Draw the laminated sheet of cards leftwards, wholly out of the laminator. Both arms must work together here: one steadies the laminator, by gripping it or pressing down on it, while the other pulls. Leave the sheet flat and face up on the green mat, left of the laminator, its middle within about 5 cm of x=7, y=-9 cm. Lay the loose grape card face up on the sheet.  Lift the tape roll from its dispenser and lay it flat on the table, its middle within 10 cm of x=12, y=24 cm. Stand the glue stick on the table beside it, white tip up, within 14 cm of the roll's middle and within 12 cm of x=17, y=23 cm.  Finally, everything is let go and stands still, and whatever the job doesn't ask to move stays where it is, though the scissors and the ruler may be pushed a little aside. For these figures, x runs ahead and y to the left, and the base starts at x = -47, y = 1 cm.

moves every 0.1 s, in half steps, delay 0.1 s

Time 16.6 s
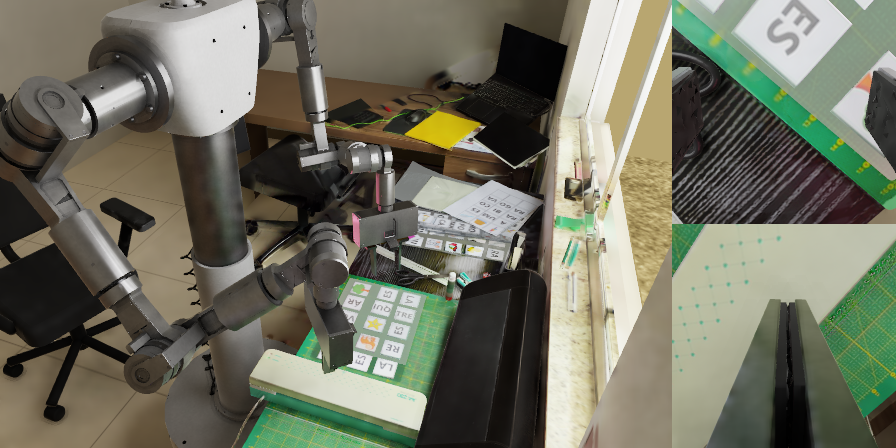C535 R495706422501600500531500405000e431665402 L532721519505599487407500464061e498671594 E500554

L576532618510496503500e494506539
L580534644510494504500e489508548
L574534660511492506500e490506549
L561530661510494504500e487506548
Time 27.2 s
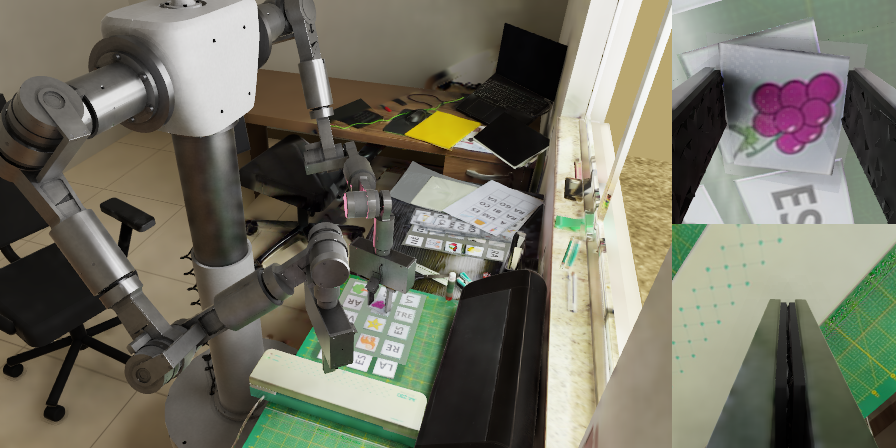C535 R495706422501600500532500405000e431665402 L527735499501600501417500556043e505661572 E500554

hold
hold
L500502500500500500516
L500502500500500500516
hold
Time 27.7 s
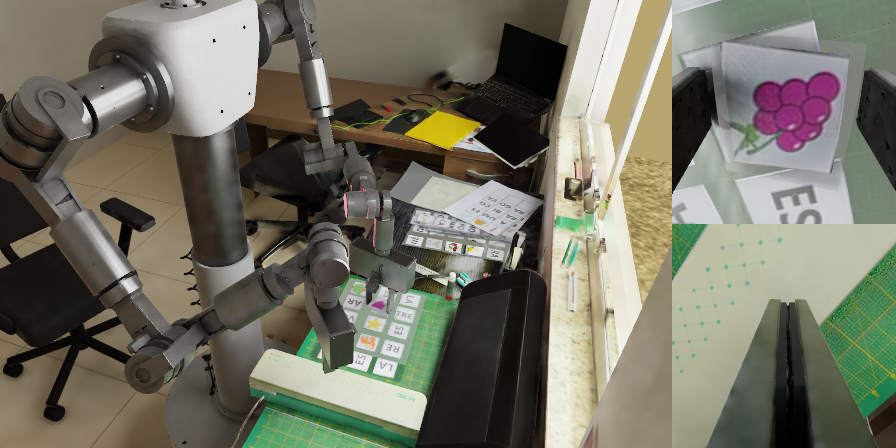C535 R495706422501600500532500405000e431665402 L527735499501600501417500556056e504661572 E500554

hold
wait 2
L500484500
L501470502
L525454509497496497500
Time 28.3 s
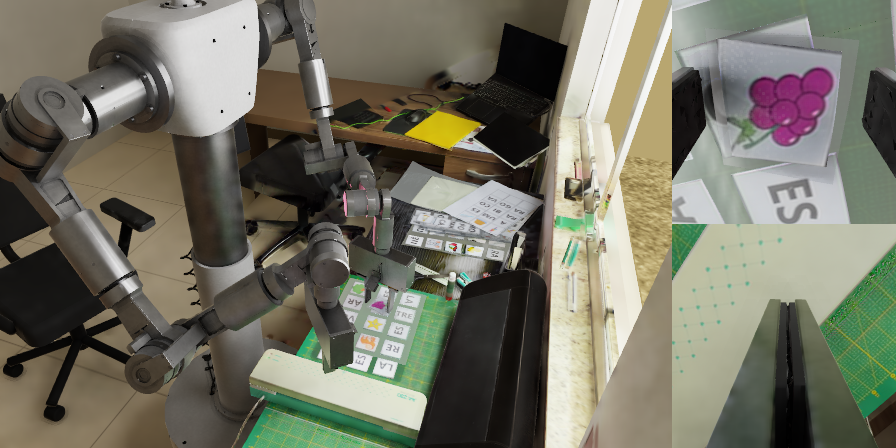C535 R495706422501600500532500405000e431665402 L527734499500600501418500557059e505661573 E500554

L547442515494492491500
L562430520493490488500
L569422522492488486500
L567428520493488488500
